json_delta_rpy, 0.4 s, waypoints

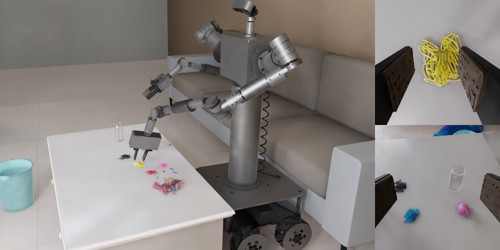R 377 -437 292, 80 1 -60, -2 -100 -4, 78. L 506 -129 45, 21 -34 -92, -97 1 -23, 40. Camera 895 1678 897, -32 -88 -34, -94 34 0

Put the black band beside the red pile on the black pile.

{"right": {"position": {"x": 0.0, "y": -0.1, "z": -0.1}}, "left": {"position": {"x": -6.1, "y": 129.6, "z": 7.4}, "rotation": {"roll": 5.0, "pitch": 9.4, "yaw": 4.6}, "grip": 0.52}}
